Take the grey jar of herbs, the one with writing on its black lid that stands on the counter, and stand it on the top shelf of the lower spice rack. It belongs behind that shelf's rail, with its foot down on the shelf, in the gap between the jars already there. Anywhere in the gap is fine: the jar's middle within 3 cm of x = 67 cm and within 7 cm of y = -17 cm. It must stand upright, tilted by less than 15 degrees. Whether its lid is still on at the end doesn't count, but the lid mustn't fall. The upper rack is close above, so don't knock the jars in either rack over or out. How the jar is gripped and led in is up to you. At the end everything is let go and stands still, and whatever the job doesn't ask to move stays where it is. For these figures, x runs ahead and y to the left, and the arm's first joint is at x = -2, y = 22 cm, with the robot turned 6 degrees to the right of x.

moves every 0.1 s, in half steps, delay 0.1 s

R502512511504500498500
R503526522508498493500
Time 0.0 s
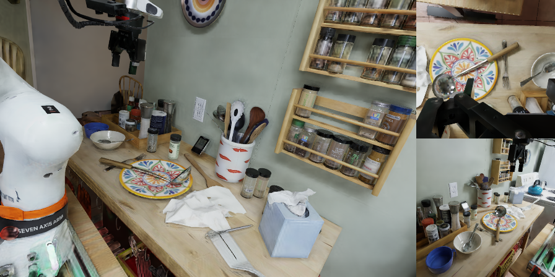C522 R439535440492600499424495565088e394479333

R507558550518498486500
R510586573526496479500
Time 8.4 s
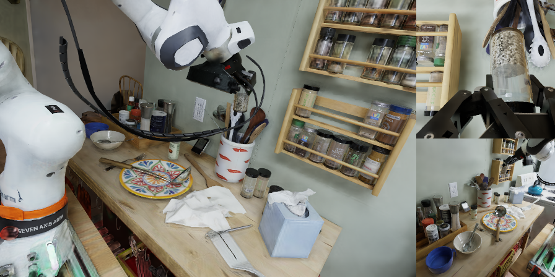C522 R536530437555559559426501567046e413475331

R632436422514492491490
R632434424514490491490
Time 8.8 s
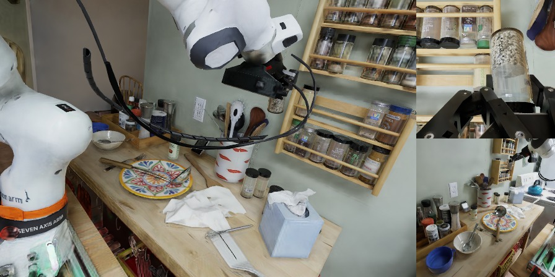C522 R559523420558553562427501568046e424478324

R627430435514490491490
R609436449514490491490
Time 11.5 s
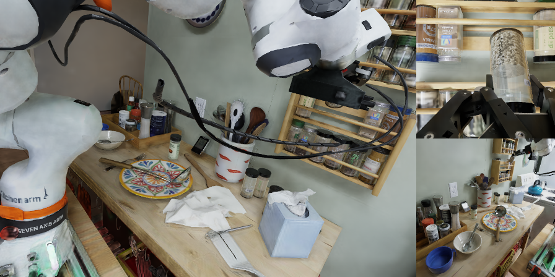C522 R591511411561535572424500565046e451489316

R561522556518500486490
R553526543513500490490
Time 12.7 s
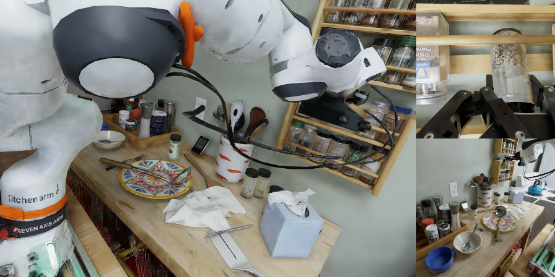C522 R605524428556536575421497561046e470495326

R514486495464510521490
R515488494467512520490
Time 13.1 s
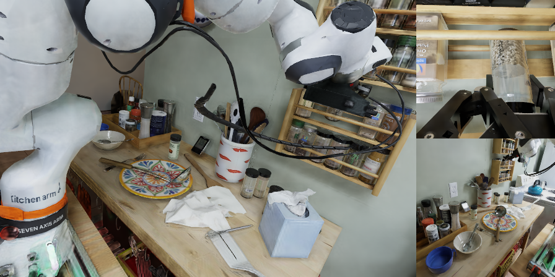C522 R606524430551552569421497561046e467487338

R514496488472510514490
R515504486473510512490
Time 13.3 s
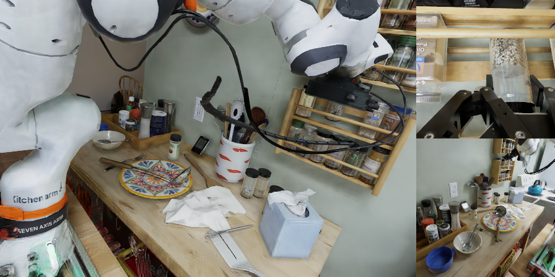C522 R606524431549558565421497561046e467485343

R515510484477508510490
R515514484481508508490
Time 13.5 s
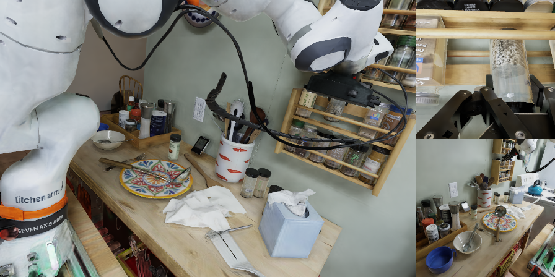C522 R606525431547563562421498562046e468485346

R512516484485508506490
R510514483488510503490
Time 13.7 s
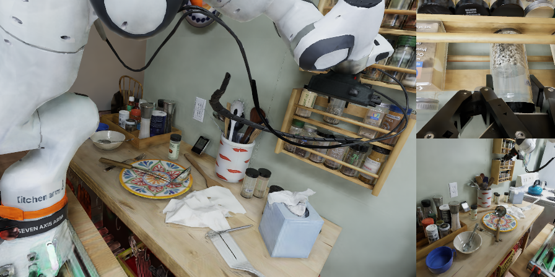C522 R607527432545566560421498562046e469485348

R510512483490508503490
R509506484492508501490
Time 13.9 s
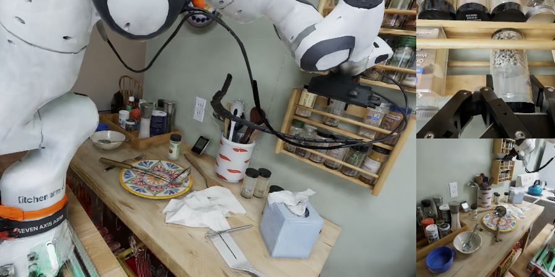C522 R607529432544568559421498562046e469485349

R508504483492508501490
R508504483493508500490
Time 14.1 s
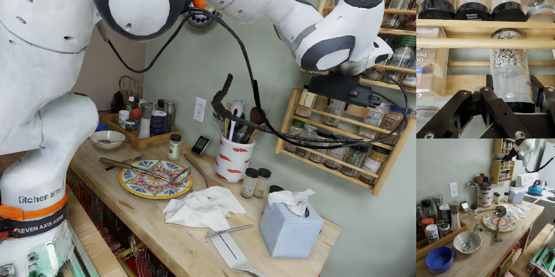C522 R607529432544568558422498562046e469485349

R506504482493508500490
R506504482493508500490
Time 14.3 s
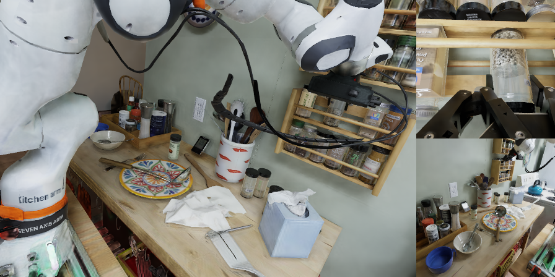C522 R607529432544568558422498562046e469485349

R506504482493508500490
R505504484493506500490
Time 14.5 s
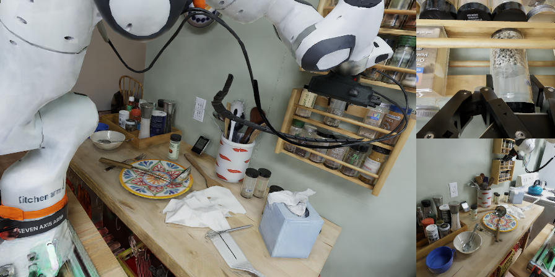C522 R608529431545568558422498563046e469485349

R504504485494504501490
R500504490
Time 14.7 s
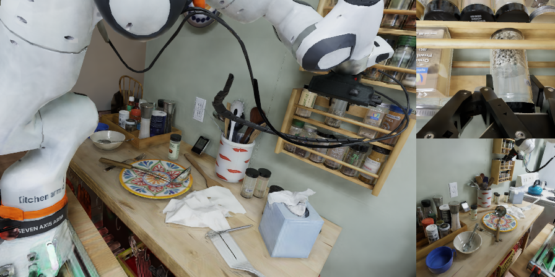C522 R608529431546569556423499564046e469485349

R499504494
R497504498
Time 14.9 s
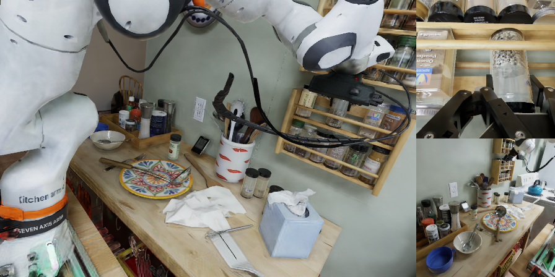C522 R609529430546570555424500565046e469485350

R497504500
R497504500
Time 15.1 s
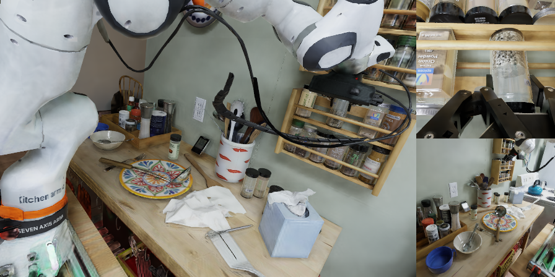C522 R609529429546570555424500565046e469485350

R497504500
R497504500
R497504500
R497504500
R497504500
R497504500
R497504500
R497504500500500500530
R497504500500500500530
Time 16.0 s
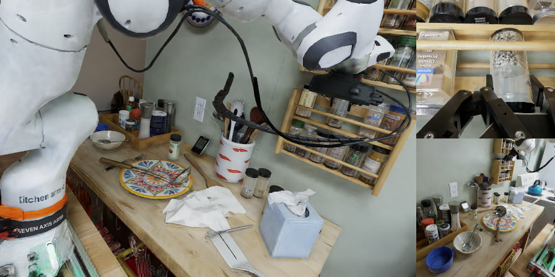C522 R608529429546570555424500565046e469485350

R497504500500500500530
R501496498501500498523
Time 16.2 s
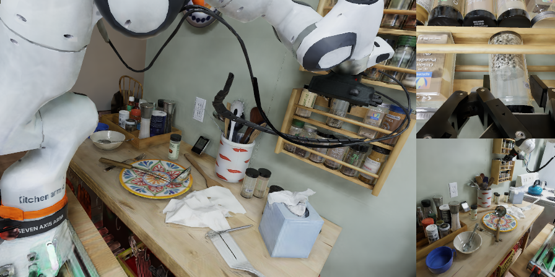C522 R608530429545571554423499564057e469485350

R496486492502502497514
R490482483502502497506
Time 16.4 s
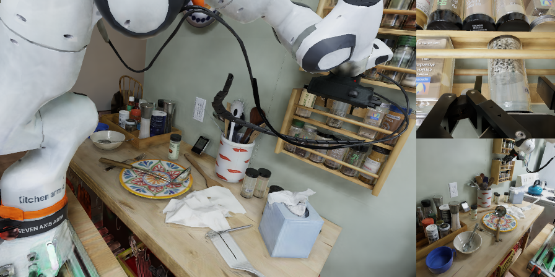C522 R608531429545571554423499564073e469485350

R471478463
R454478448
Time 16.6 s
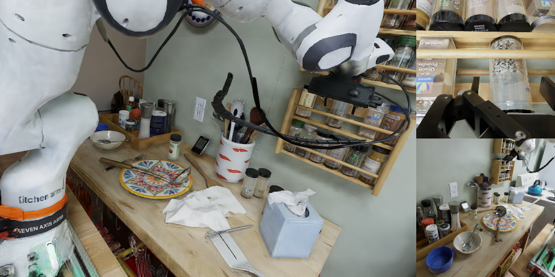C522 R607530428545571554424499565075e468484349

R438476433
R431478423
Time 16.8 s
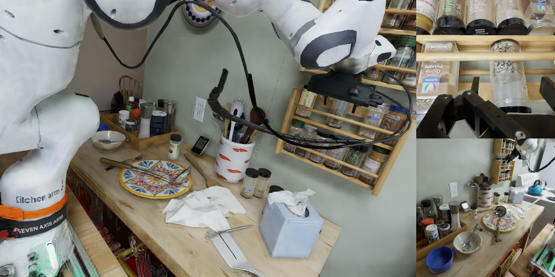C522 R605529424545570555424498565075e465483347

R431484428
R437490437
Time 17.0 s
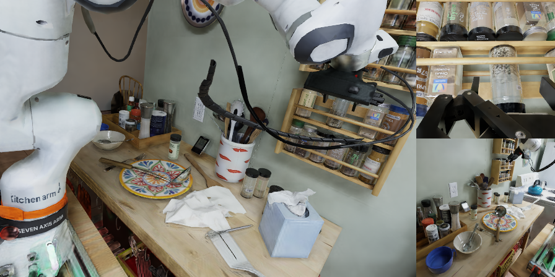C522 R600527418545570555424498565075e459479345

R451494455e438476493
R464494468e454484491
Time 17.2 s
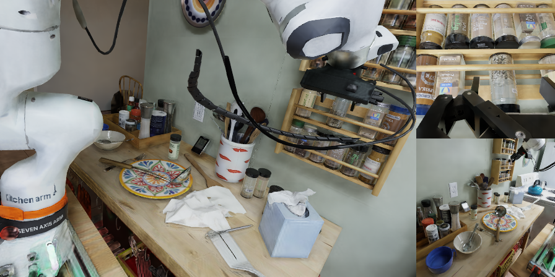C522 R596526413545570555424498565075e453477345

R479490484
R491486496502496494500
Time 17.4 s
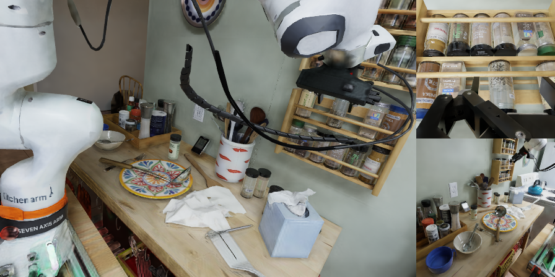C522 R593527411545571553425499566075e450476344

R497482500502496494500
R502480504502496494500
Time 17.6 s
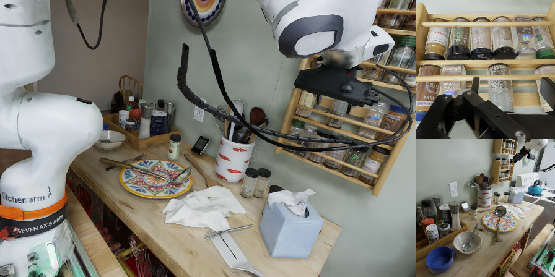C522 R592528410545572553425499566075e449475344

R502478504503496492500
R502476504503498492500
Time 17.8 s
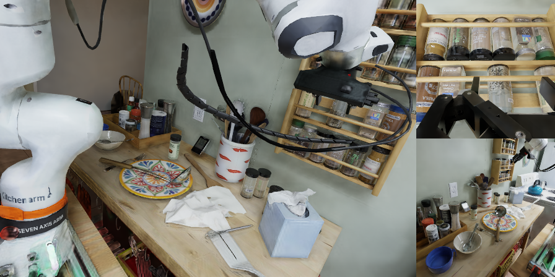C522 R592528410545572553424499565075e449475344

R503478502504498495500
R503484502
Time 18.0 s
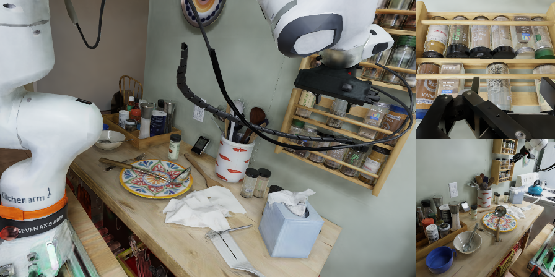C522 R591527410545571554424500565075e448475344

R506490502
R504492501
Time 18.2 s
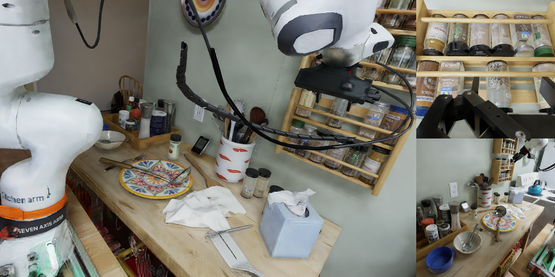C522 R591526410545571554424500564075e448475344

R504492501
R504494501
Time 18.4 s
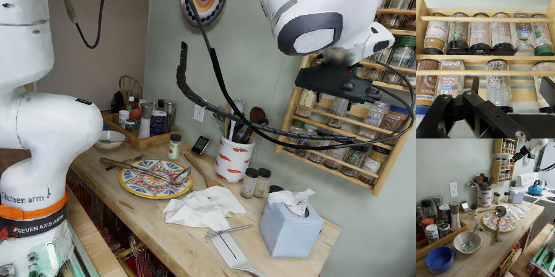C522 R592526410546570554424500564075e448475344

R502496501
hold
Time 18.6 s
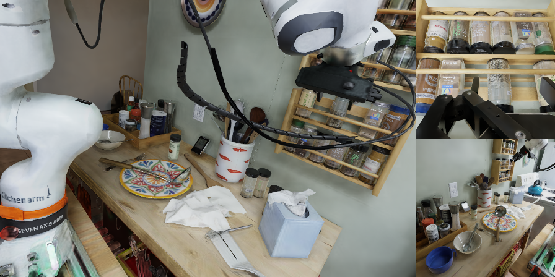C522 R592525410546570555424500565075e448475344

hold
hold
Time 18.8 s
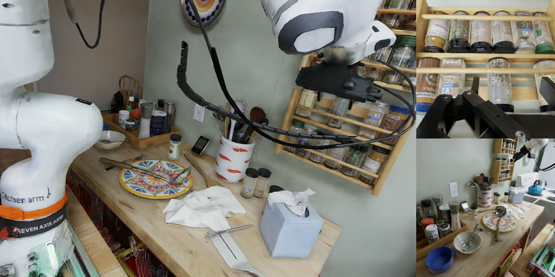C522 R592525410546570555424500565075e448475344

hold
hold
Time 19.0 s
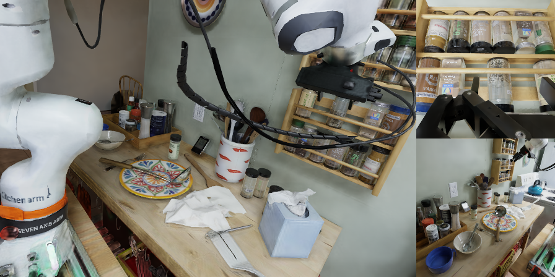C522 R592525410546570555424500565075e448475344

hold
hold
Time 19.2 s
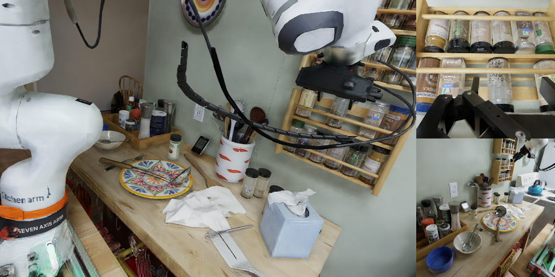C522 R592525410546570555424500565075e448475344

hold
hold
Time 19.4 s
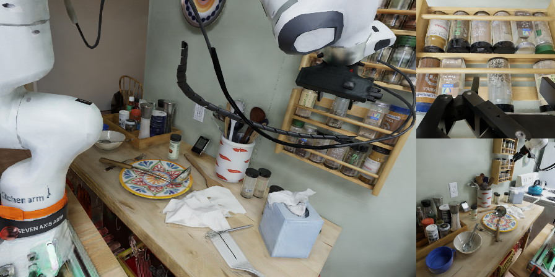C522 R592525410546570555424500565075e448475344

hold
hold
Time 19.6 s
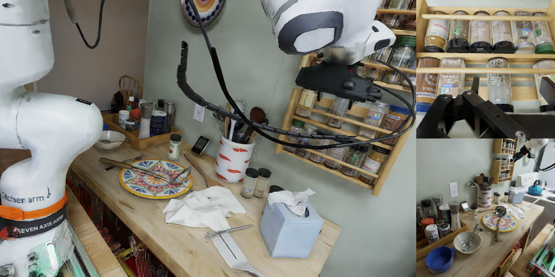C522 R592525410546570555424500565075e448475344

hold
hold
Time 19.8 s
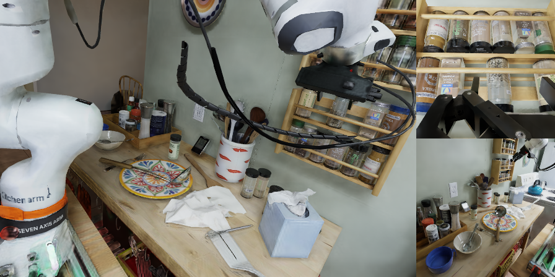C522 R592525410546570555424500564075e448475344

done
